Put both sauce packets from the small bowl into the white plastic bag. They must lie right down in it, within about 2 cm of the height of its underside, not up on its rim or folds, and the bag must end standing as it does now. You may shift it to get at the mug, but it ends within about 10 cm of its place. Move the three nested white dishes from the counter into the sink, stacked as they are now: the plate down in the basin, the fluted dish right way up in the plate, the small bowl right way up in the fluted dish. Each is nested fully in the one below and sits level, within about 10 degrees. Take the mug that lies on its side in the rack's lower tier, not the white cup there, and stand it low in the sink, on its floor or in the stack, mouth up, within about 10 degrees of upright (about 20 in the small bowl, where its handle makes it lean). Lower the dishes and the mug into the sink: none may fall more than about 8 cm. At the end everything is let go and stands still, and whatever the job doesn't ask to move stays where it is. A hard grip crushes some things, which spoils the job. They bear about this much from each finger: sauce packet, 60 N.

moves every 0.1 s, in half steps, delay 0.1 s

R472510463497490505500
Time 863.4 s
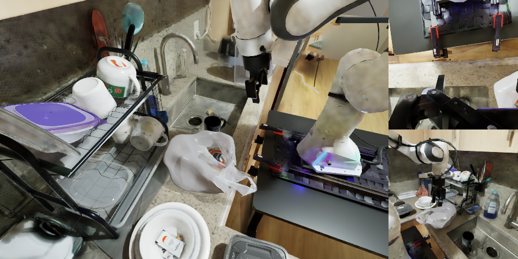C543 R558592391534594509453525415088e646491362

R444522426495482509500
R420530390491474513489
R408534373488472514489
R402534368488472514490
R398532367488472514500
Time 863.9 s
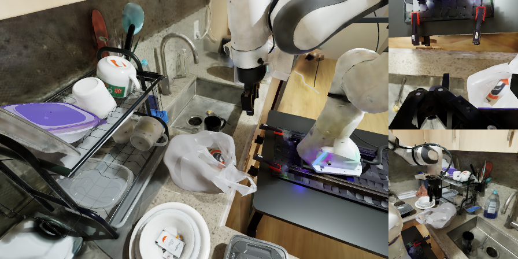C543 R548597377525596510464519409077e643489364

R396532367489472512493
R396532367487474511493
R397534365487474511493
R395534364485474510500
R396536362485474510493
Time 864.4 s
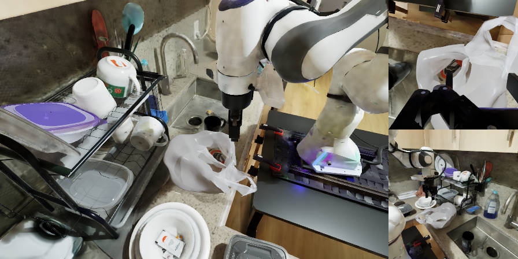C543 R530603354513599509482511402070e629487366

R396536362485474510493
R395540364488476510494
R395542368491476509500
R392546369494476508493
R392550369494478508493
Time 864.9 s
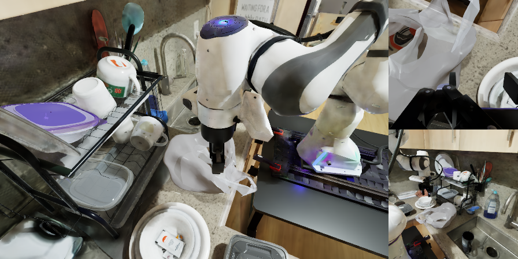C543 R514610330504600503499503400063e609488367

R392556369495482506494
R392560369494484503500
R392566371496486500494
R392570371497488501494
R398568384498492499500
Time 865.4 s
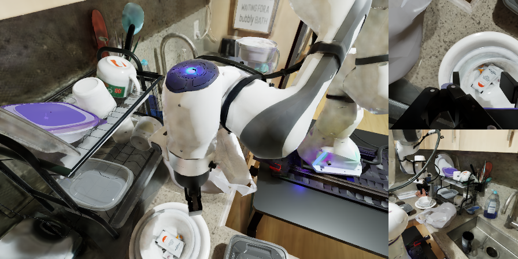C543 R497619307499600500512501401053e585496366

R409564398501494498500
R425550423
R438536442504498497500
R456520468
R469508486
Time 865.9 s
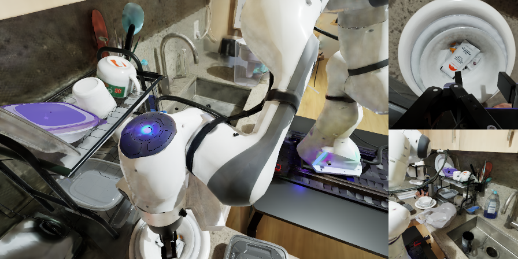C543 R486629290500600498517498402050e567509361

R480500496506500501500
R486496502506500501500
R489496503506500501500
R492498503
R496502500
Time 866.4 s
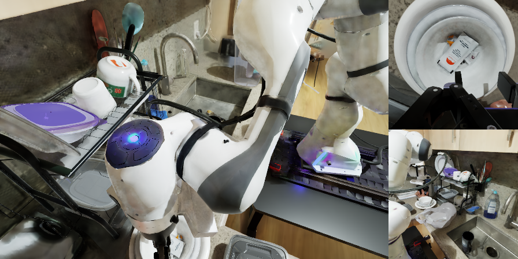C543 R483630289500600499518499402050e565512360

hold
hold
hold
hold
hold
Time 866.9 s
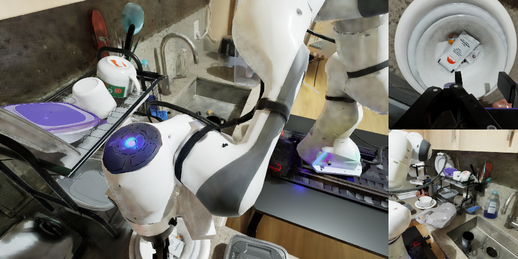C543 R482630289500600500517500402050e564513359

hold
R502512510500526500500
R502528517500552500500
R504542522500570500500
R507552522497578501500
R510556519495582502500
R514558516495582502500
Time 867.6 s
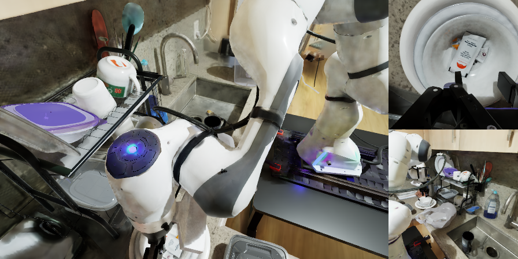C543 R481636293500600503482503402050e564514358

R515560510493564501500
R513562505494544499500
R513562498492526498500
R512562495492514498500
R510556494491508500500
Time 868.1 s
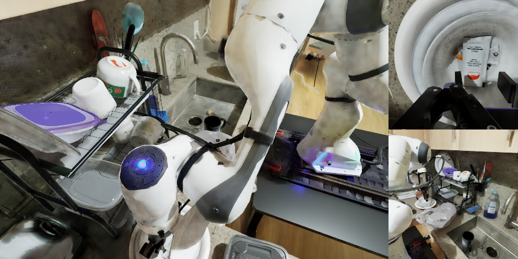C543 R482647296500600504452503412050e562517355

R508550493493506501500
R505538494493504501500
R505530494495504502500
R504516493
R503508495
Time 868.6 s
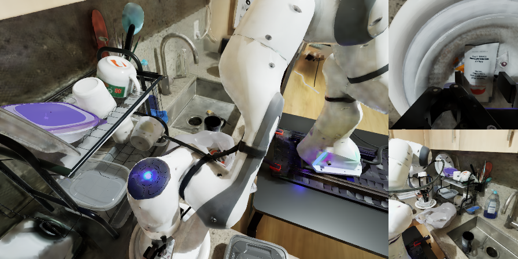C543 R483655296500600502450502413050e559521354

R503504495
R502502496
R502502496
R502502496
R504504497496500500460
R507504499496500498460
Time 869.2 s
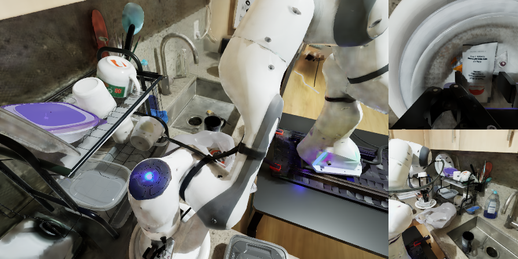C543 R482655296499600502450501414049e559521354

R507502499496500498460
R509502500499500497463
R509502500499500497465
R508502502499498497466
R508502502499498497466
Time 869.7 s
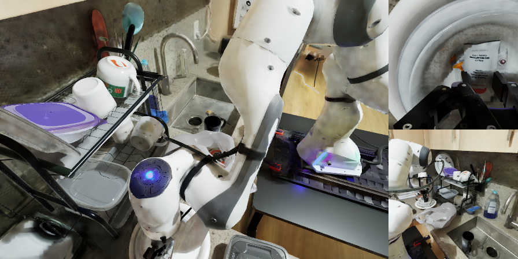C543 R482655295499600500449500414035e559521354

R506502501
R505500503
R505500503
R505500503
R505500503
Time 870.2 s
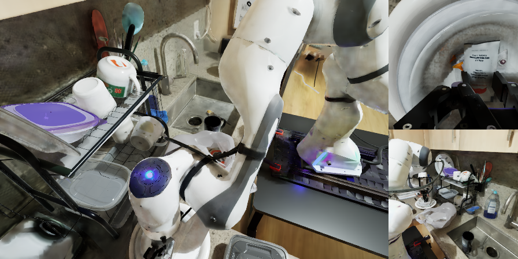C543 R482655295500600500449500414035e559521354

R505500503
R505500503
R505500503
R505500503
R505500503
R505500503
R505500503
R505462503
R505422503
R504384505
R504354509
R515346535
